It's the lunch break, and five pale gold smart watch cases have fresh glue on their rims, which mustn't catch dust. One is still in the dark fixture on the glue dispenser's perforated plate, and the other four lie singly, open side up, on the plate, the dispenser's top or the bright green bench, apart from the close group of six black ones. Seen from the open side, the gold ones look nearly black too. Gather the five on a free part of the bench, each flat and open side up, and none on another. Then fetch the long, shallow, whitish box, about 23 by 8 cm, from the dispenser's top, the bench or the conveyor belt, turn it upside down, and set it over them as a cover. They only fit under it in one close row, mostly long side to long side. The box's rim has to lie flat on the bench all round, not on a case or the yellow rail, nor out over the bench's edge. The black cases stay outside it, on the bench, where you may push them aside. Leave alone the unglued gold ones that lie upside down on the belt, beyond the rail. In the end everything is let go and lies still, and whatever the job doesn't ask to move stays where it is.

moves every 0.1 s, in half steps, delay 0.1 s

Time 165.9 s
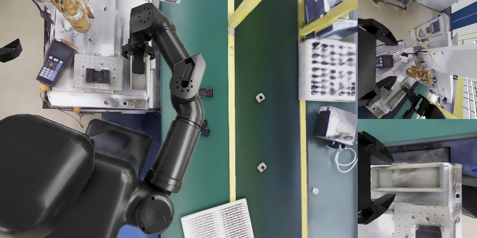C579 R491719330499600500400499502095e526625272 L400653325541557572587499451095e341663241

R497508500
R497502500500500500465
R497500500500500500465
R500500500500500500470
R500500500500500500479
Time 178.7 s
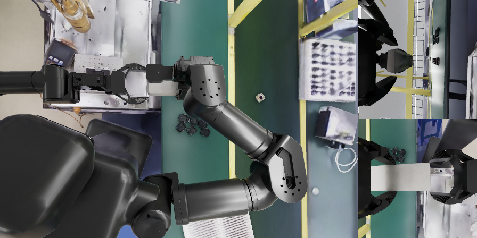C579 R532672289500600500498500600080e576598219 L507667287600499499501500600095e360664280

R578572496 L449500503
R577594497500504500490 L466500501
R573602495497506500490 L484498500
R572600494 L493500502
R553588494
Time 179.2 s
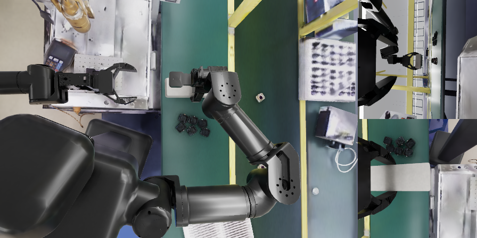C579 R550691290500600501500499600080e578605212 L498668288600500499501500600095e351658278

R535580495
R515558497
R507540495
R501518498
R501506498
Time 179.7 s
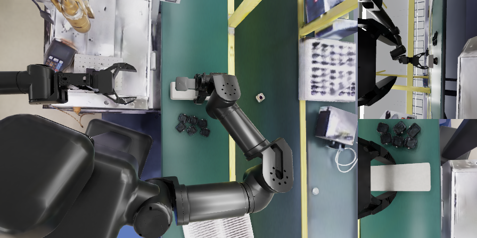C579 R557707289500600500501500600080e578610213 L498667288600499499501500600095e351658278

hold
hold
R502508501
R504516501
R504514498
R504508498
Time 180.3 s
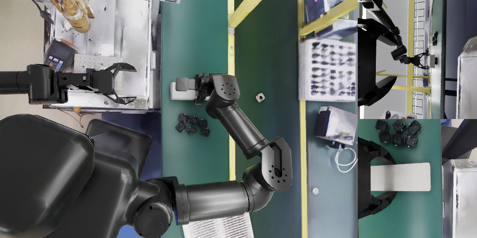C579 R557709289500600500501500600080e578610214 L498667288600499499501500600095e351658278

R502510501
R500516500
R498518499
R500516497
R498512499
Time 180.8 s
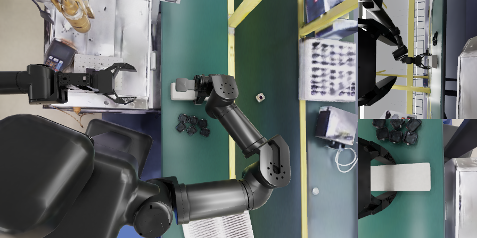C579 R558712289500600500501500600080e577611215 L498667288600499499501500600095e351658278

R498510499
R500506500
hold
R500502500500502500515
R498502499500502500515
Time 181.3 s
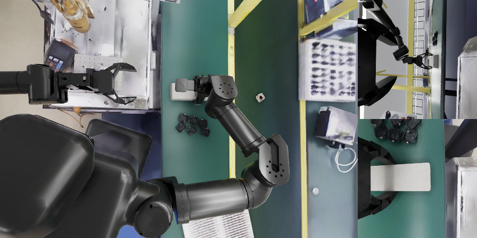C579 R558713289500600500501500600081e577612215 L498667288600499499501500600095e351658278

R498500499500500500512
R498500499500500500506
hold
hold
hold
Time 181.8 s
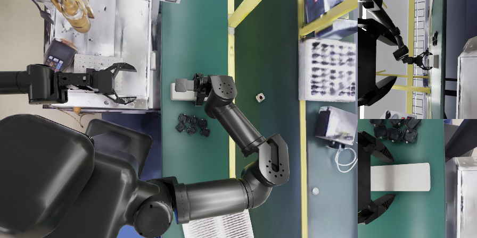C579 R558714289500600500501500600094e577611215 L498667288600499499501500600095e351658278

hold
R500484500
R500468500
R502438501
R502412504
R501424508
R499448507
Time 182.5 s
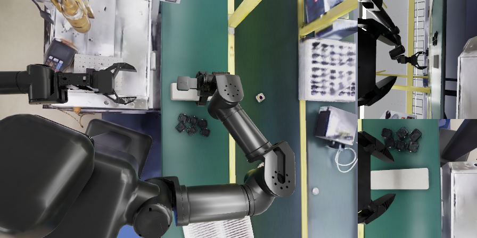C579 R558701289500600499501501600094e578608211 L498667288600499499501500600095e351658278

R499476502
R500490503
hold
hold
hold
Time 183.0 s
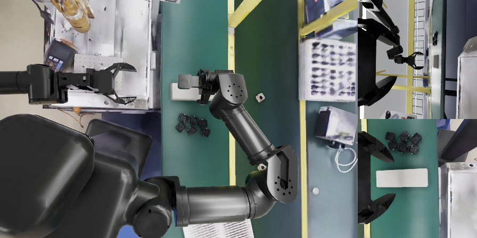C579 R557696289500600500501500600094e578607210 L498667288600499499501500600095e351658278

hold
hold
hold
hold
hold
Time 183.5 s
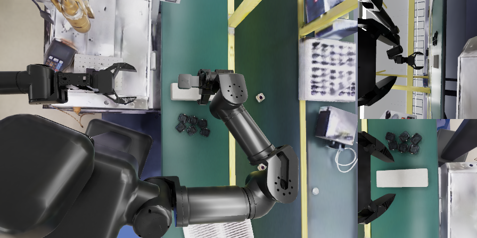C579 R558696289500600500501500600094e578607210 L498667288600499499501500600095e351658278

hold
hold
hold
hold
hold
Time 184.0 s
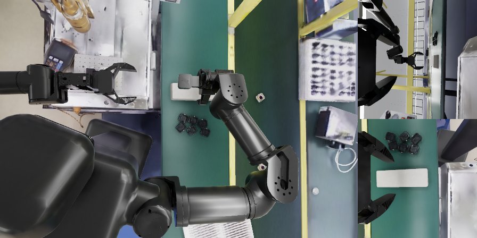C579 R558696289500600500501500600094e578607210 L498667288600499499501500600095e351658278

done
